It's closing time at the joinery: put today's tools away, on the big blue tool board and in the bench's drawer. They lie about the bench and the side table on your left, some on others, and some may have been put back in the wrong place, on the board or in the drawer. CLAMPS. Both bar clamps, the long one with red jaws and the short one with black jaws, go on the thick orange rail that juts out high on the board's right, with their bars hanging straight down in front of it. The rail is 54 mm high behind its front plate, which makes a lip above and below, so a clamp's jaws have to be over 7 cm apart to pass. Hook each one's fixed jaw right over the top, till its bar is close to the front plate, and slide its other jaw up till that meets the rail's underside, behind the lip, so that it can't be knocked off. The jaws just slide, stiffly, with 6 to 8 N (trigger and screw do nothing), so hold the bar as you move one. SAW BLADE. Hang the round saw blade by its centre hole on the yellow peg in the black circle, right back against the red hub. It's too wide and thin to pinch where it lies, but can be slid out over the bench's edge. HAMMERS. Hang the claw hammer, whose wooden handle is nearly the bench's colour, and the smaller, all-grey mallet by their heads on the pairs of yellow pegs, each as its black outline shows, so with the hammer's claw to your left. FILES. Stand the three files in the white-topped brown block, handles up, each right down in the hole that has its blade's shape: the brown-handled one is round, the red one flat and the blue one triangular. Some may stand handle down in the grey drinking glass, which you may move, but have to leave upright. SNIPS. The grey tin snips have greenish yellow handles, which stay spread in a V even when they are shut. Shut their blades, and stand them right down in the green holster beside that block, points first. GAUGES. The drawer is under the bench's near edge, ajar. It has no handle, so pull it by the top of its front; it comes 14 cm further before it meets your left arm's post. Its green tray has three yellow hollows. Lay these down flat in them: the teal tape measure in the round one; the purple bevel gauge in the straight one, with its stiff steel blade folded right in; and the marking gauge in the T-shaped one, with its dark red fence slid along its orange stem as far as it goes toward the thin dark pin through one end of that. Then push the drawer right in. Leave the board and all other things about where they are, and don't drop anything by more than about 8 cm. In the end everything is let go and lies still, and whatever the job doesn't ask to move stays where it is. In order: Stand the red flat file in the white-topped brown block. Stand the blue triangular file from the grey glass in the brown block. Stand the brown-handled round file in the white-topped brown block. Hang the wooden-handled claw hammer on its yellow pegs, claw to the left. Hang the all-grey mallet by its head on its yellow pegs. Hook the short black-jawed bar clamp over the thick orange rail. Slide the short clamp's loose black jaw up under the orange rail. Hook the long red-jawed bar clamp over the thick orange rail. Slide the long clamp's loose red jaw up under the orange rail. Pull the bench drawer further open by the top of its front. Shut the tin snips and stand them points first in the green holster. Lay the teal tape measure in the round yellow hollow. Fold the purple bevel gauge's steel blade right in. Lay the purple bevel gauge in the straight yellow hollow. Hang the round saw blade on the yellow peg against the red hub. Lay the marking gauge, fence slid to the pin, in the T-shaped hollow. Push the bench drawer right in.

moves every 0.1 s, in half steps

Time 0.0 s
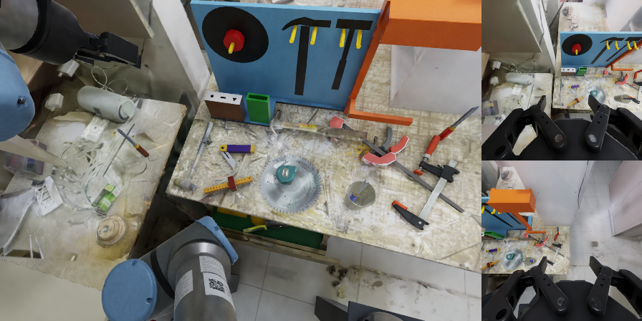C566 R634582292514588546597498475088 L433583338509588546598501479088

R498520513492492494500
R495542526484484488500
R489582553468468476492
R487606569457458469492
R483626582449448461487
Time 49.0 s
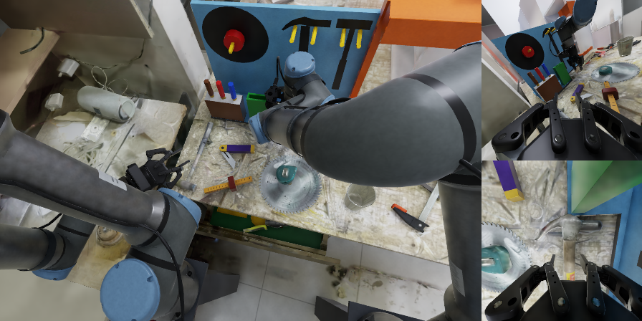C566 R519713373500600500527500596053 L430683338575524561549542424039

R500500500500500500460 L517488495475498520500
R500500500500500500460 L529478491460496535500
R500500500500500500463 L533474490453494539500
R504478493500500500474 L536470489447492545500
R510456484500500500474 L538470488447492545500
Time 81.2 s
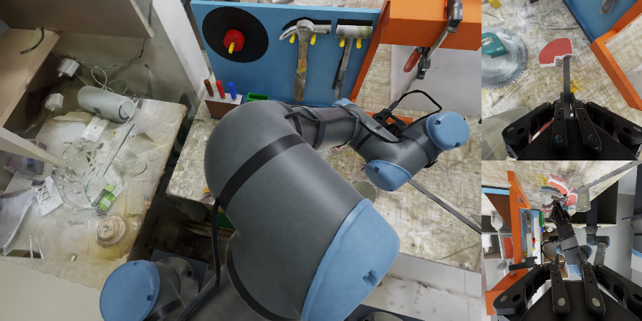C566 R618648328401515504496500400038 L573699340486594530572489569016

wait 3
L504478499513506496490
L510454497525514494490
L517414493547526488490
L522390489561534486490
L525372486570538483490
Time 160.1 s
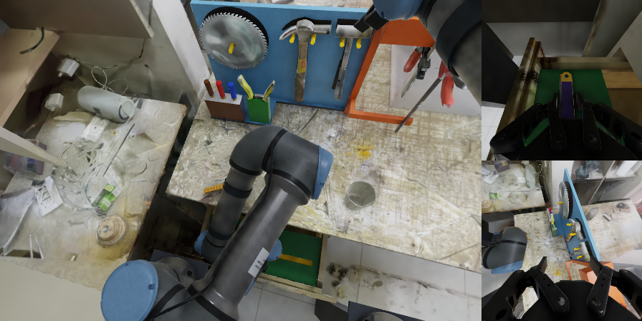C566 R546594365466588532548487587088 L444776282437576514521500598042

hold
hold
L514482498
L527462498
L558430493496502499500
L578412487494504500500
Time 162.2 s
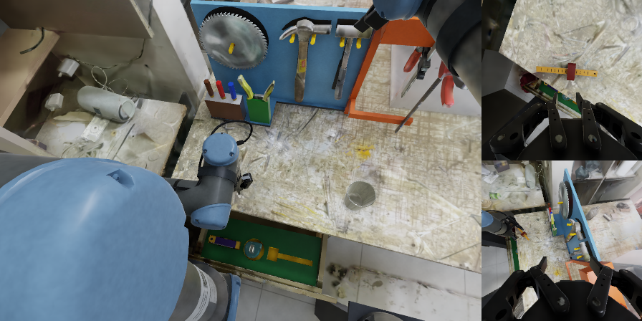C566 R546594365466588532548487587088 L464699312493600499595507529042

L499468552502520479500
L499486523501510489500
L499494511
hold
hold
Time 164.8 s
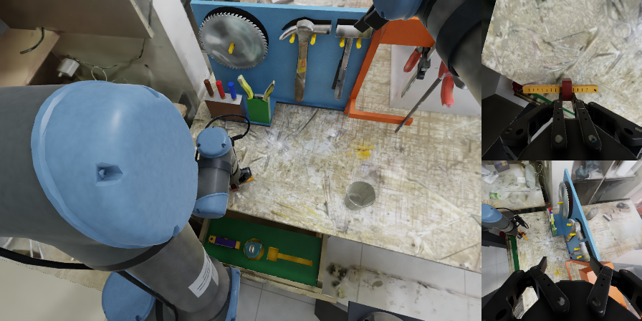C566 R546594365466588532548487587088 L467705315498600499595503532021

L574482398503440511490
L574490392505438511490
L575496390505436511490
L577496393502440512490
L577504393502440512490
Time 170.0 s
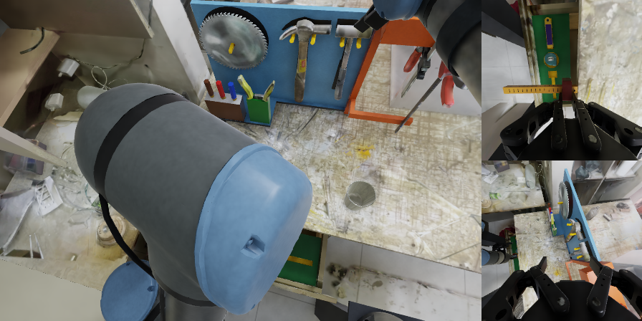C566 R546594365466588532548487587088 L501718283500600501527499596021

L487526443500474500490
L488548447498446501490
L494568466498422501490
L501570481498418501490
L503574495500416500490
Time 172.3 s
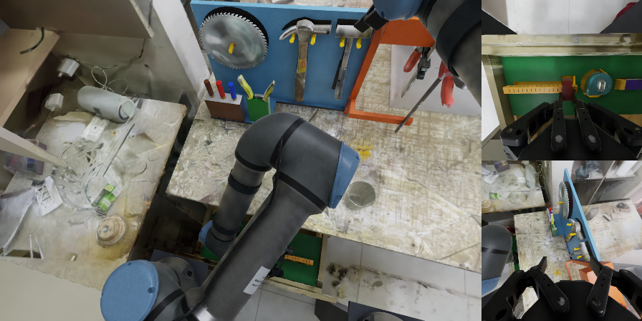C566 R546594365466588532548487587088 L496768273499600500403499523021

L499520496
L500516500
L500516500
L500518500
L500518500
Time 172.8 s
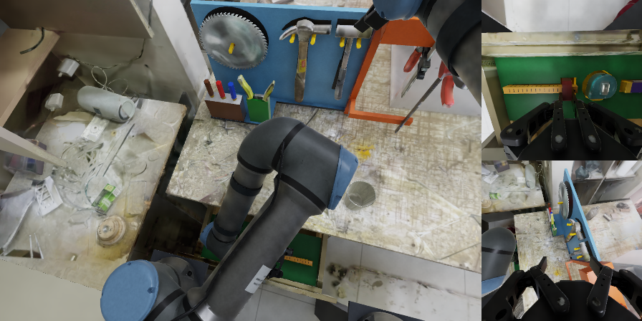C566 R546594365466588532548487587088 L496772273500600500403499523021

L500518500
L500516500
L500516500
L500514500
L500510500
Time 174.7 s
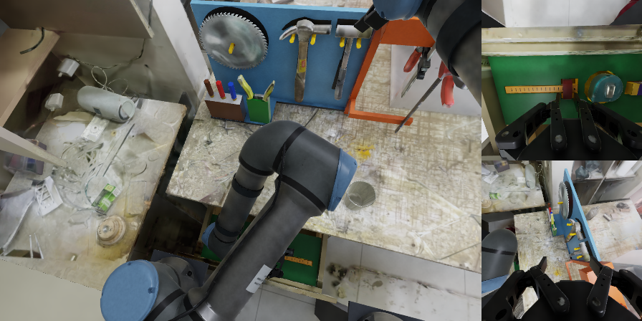C566 R546594365466588532548487587088 L496774273500600500403499523032

L508434491495528504494
L510432484492554507494
L513440479490578507487
L512452478490580507493
L512462471489582505487
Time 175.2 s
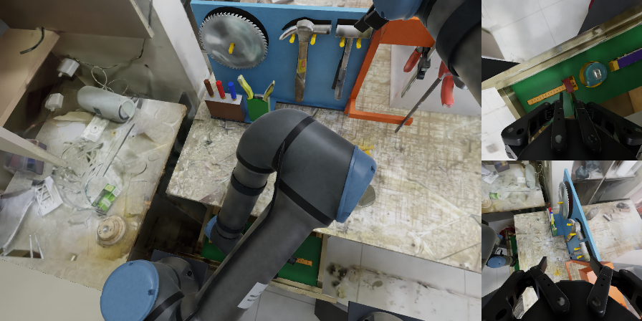C566 R546594365466588532548487587088 L499761269494600495424498565018

L513462467489582505494
L512474442487582500489
L514484421484584496495
L514500385480580489492
L517508368479578485500
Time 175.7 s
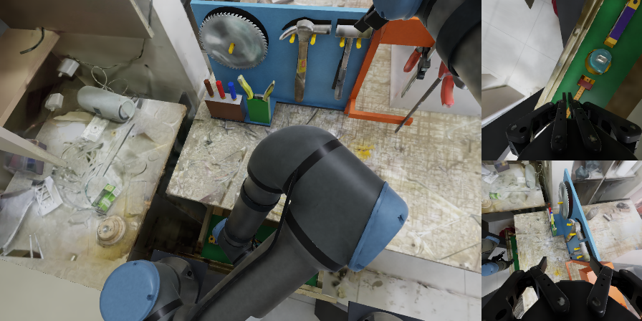C566 R546594365466588532548487587088 L503757252492599489480509597005

L513524356478574482494
L513532356480574481500
L507560406486550488500
L505582453492528494500
L500578494498506501500
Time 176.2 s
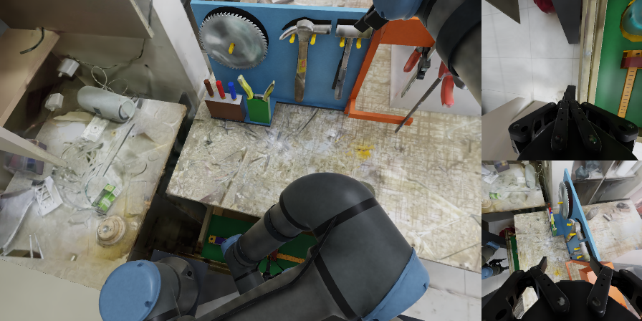C566 R546594365466588532548487587088 L505768230495598480522521595000

L499556498
L498526501
L498512501
hold
hold
L502502514504500499500
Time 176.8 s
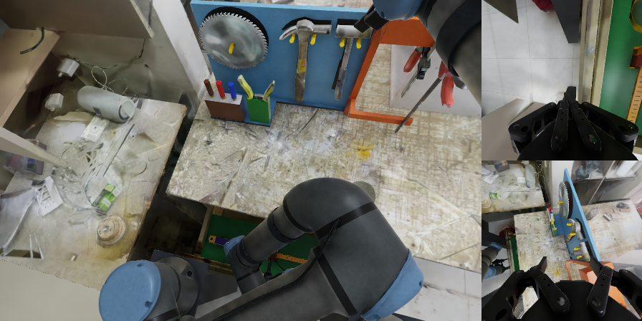C566 R546594365466588532548487587088 L505774230495598480522520595000

L504502526508500498500
L507502536511500497500
L507502538511500497500
L510504553520500496500
L516506573525500494500
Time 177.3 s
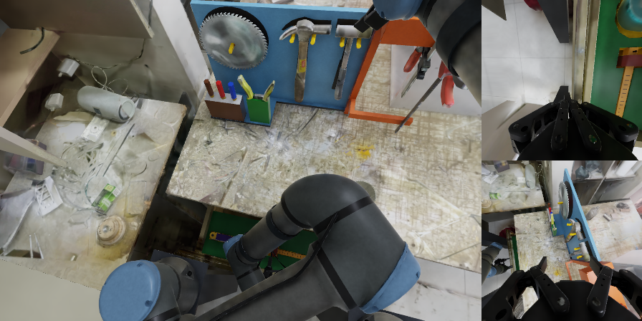C566 R546594365466588532548487587088 L508774240498600491523509597000

L518508587533500492500
L519508592533500492500
L521506596536500493500
L521506596536500493500
L520506594535500492500
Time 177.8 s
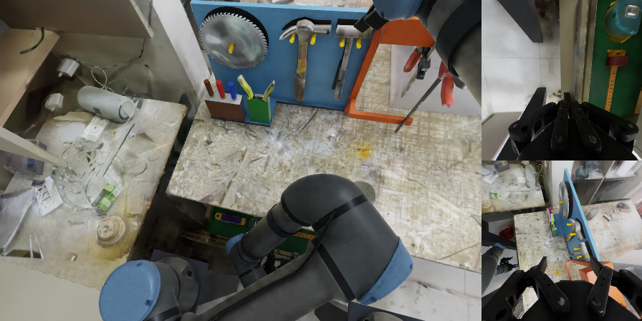C566 R546594365466588532548487587088 L513775261504598518523481596000

L520506594535500492500
L520506594535500492500
L519506592536500493500
L517506585531500493500
L514504575527500494500
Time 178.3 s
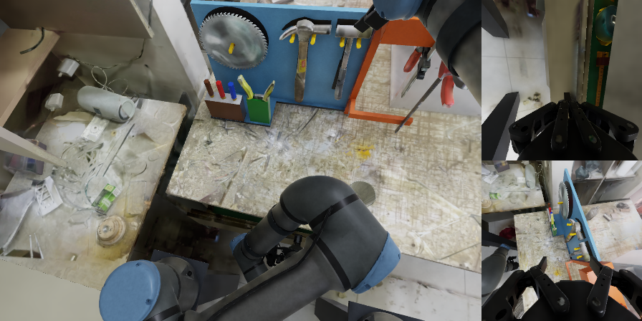C566 R546594365466588532548487587088 L518776282510589544520455587000

L509504552516500497500
L506502534508500500500
L501502518
L503500518
L503502516502500499500
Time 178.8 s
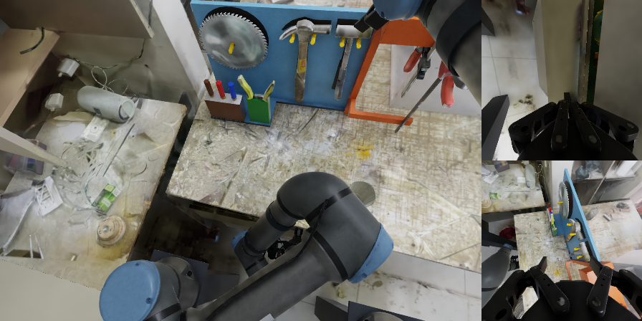C566 R546594365466588532548487587088 L519777289511587549520450584000

L505500515
L503500516
L502500514
L501500510
L502500506
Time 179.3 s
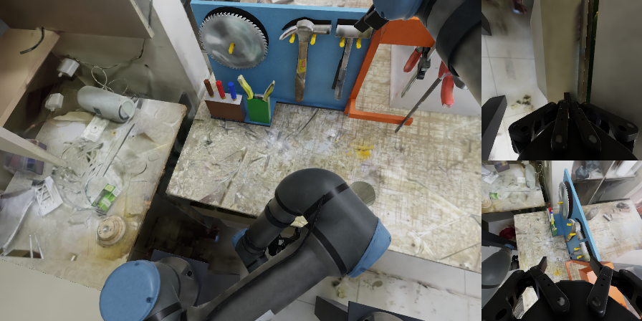C566 R546594365466588532548487587088 L519777292511586549520449584000

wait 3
L501500504
L502500506
L502500506
L502498506
L502498506
L502498506
L502498506
L502498506
L502498506
L502498506
L502498506
L502498506
L502498506
L502498506
L502498506
L496492487
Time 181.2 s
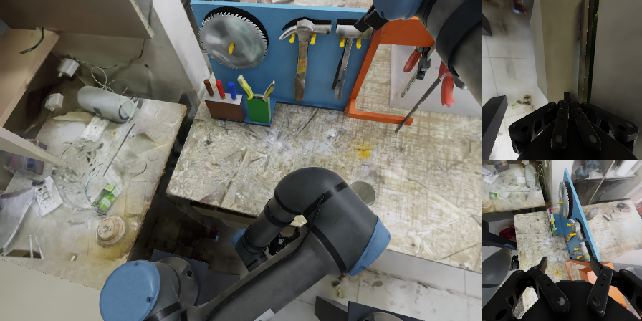C566 R546594365466588532548487587088 L519777292511586549520450584000

L493488469
L487480443498500501514
L486478431492500500513
L484474434486500502531
L487476443482500503519
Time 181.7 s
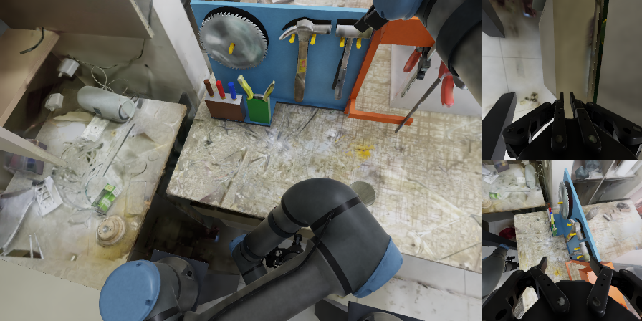C566 R546594365466588532548487587088 L517772280511589544520454587023

L489478455481500506537
L489480457481500506524
L490480459480500504539
L490480459480500504525
L492482465482500503534
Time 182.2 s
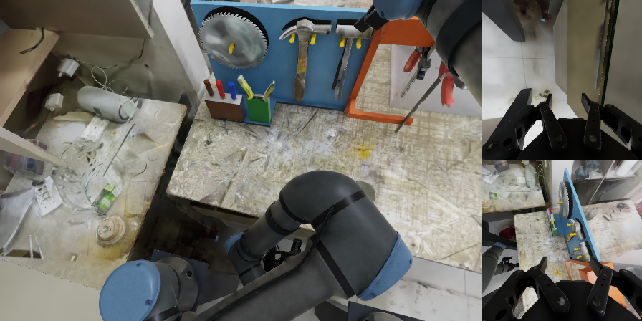C566 R546594365466588532548487587088 L515768270507595530522469592069

L493482469485500505524
L494490481490500503513
L497496490
hold
hold
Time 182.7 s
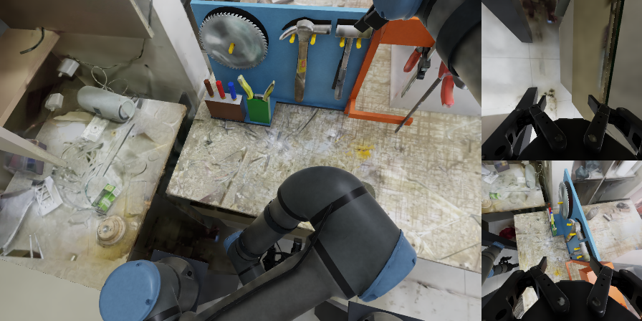C566 R546594365466588532548487587088 L514766267506597525522474594087

hold
hold
hold
hold
hold
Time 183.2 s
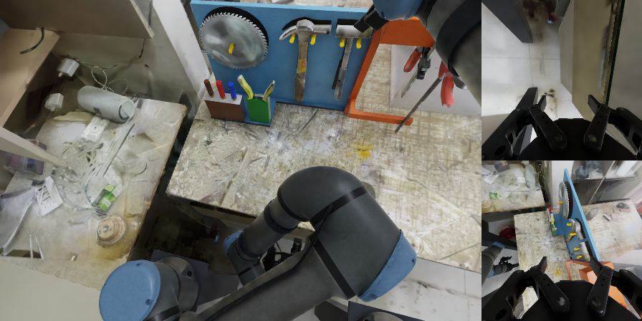C566 R546594365466588532548487587088 L514766267506597525522474594087

hold
hold
hold
hold
hold
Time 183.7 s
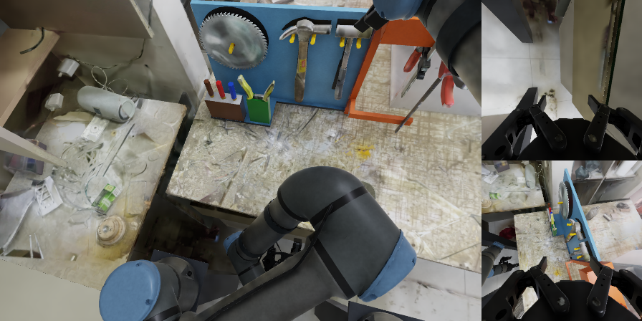C566 R546594365466588532548487587088 L514766267506597525522474594087

done
